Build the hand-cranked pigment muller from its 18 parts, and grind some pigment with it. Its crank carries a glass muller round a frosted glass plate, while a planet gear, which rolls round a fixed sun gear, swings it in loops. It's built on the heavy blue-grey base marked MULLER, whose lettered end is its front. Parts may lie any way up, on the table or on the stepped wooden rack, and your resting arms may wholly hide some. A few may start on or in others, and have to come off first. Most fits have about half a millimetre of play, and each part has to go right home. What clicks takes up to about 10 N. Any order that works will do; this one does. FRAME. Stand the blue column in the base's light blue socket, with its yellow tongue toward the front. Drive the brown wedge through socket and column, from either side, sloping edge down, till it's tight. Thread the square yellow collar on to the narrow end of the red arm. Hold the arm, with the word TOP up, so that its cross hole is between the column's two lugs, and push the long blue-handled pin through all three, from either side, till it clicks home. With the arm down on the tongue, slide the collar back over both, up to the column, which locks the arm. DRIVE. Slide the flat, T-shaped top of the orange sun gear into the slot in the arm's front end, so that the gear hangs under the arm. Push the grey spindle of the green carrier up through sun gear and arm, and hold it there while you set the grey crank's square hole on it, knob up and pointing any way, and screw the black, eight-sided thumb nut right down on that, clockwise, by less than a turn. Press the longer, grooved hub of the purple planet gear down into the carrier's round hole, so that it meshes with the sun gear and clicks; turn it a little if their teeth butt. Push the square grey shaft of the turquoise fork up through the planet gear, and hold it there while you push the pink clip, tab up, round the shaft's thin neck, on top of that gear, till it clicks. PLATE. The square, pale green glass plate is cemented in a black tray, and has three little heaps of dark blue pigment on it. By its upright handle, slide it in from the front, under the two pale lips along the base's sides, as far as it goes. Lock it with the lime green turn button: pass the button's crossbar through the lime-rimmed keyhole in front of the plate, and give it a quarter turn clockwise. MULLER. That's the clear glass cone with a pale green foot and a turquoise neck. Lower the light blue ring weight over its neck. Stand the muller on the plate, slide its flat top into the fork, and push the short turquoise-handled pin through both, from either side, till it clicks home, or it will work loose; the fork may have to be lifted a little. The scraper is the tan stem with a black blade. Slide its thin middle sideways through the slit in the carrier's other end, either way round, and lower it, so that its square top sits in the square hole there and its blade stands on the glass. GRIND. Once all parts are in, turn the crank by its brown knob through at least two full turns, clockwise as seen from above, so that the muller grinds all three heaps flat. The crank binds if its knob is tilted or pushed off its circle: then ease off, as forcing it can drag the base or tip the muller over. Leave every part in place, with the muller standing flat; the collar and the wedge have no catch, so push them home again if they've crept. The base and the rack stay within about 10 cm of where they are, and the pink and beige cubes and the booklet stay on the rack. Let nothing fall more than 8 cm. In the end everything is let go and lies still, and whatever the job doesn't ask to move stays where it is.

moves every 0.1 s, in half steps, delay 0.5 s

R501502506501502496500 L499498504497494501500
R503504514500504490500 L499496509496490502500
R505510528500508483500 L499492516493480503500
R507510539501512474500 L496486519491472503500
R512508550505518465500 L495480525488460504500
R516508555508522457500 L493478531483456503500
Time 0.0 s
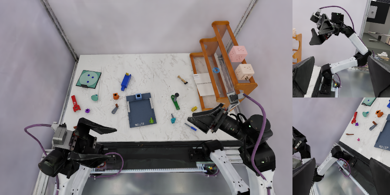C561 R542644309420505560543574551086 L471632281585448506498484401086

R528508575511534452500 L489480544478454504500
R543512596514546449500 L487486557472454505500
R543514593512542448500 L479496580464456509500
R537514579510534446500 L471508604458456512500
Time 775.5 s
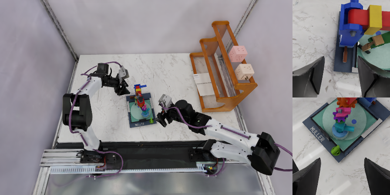C561 R514706338426548547554501584069 L471708386582553521529493405053

L502464497477440523500
L502466497481438524500
L502470497483438525500
L505472496486438524500
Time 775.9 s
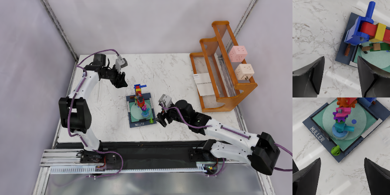C561 R514706338426548547554501584069 L468698388571563531552483416053

L507474497486436524500
L507480497487436522500
L509488497486434524500
L509498497484434523500
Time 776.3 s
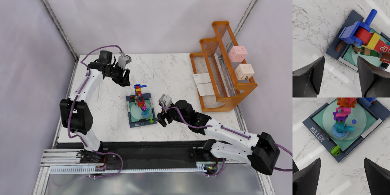C561 R514706338426548547554501584069 L471697385557574535570478432053

L512506496483434525500
L511512495482434526500
L510512492482436526500
L510508492485436526500
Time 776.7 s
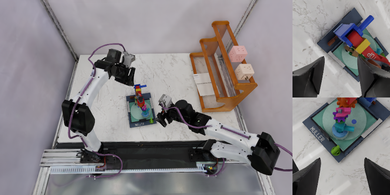C561 R514706338426548547554501584069 L476694382542582538585479452053

L499506497492450521500
L497504498492454521500
L494502498495458521500
L499500502496460519500
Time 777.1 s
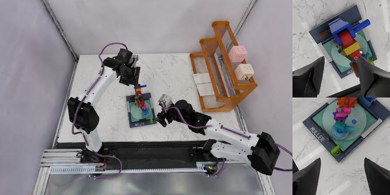C561 R514706338426548547554501584069 L481695379526590536595482476053

L496502502500468517500
L494502501500472517500
L495500504500472517500
L500498507502472518500
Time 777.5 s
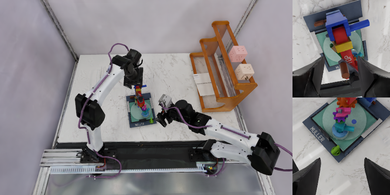C561 R514706338426548547554501584069 L484696377514594531599487496053

L499502504502474518500
L496504502502476518500
L489502505503480517500
L488498511507486515500
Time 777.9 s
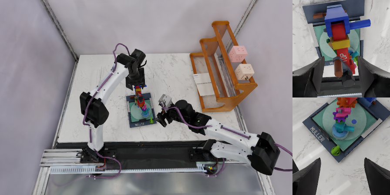C561 R514706338426548547554501584069 L485697375507596527599490507053

L486496513508490513500
L486496513510492514500
L487496515511494512500
L489498516511494512500
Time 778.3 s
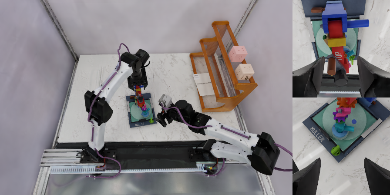C561 R514706338426548547554501584069 L488697374502597523599494516053

L490500515509496511500
L491500513509496508500
L492500509505498506500
L494498505
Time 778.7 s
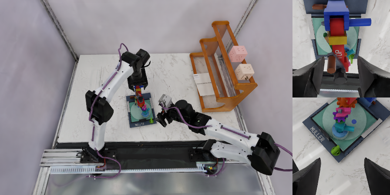C561 R514706338426548547554501584069 L487697373501597523598495518053

L498498503
hold
hold
hold
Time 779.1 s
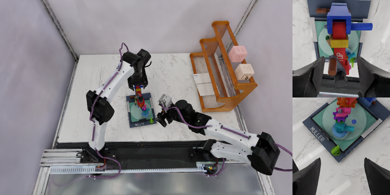C561 R514706338426548547554501584069 L486697375496596526598499520053

hold
L502508501
L502516504
L501526506
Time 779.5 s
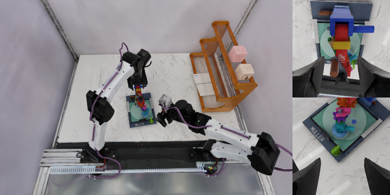C561 R514706338426548547554501584069 L486697375495596527598499520053

L501534506500500500500
L498538506
L500530507
L500522510
L498518510
L494520508
L494518505
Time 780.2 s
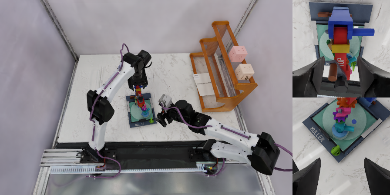C561 R514706338426548547554501584069 L486701376494596526598500520053

L494512505
L492504504
L492500504
L492500502
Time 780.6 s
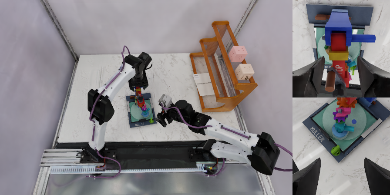C561 R514706338426548547554501584069 L487704377495596527598500520053

L490500500
L490500500
L491500499
L496496499
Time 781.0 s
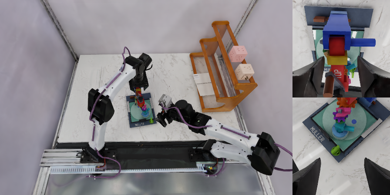C561 R514706338426548547554501584069 L487705377495596527598499520053

L497490501
L497486501
L497488501
L497492501
hold
